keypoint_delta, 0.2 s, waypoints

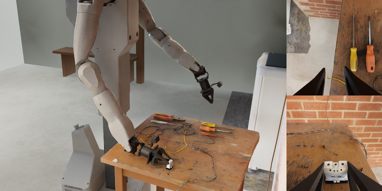R 123 849 1379, 87 16 -46, -46 -1 -89, 37. L 436 736 1912, 41 90 -13, -32 0 -95, 31. Base. Camera 886, 0 34 94, 100 0 0

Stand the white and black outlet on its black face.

R496503498511500520489499479 L501500501497501496500501504 B500500501
